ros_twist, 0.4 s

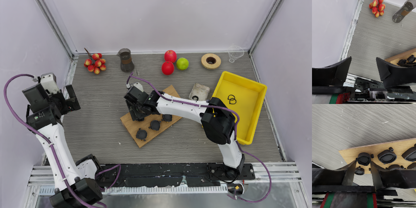R 263 111 100, 44 32 -84, 45 -89 -11, 50. L 235 406 253, 75 19 -63, 29 -96 5, 84. Camera -173 15 951, 50 1 -87, -1 -100 -2

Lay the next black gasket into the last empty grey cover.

right_twist: {linear: {x: 0.032, y: -0.156, z: 0.062}, angular: {x: 0.02, y: 0.20, z: -0.27}}
right_gripper: {position: 0.050}
left_twist: {linear: {x: 0.000, y: 0.000, z: 0.000}, angular: {x: 0.00, y: 0.00, z: 0.00}}
left_gripper: {position: 0.084}
